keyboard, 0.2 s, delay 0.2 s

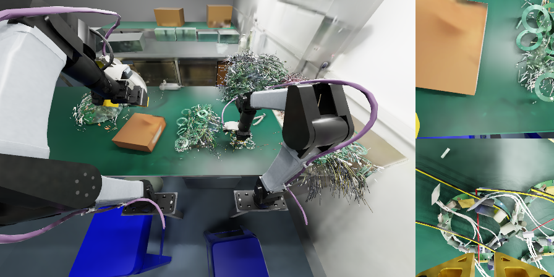R 178 502 386, 0 100 0, 15 0 99, 9. L -275 255 348, 2 90 44, 100 -1 -1, 93. Camera 552, 1 80 61, 100 -1 0

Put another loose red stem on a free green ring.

R> d25 f2 s5 q2 z17
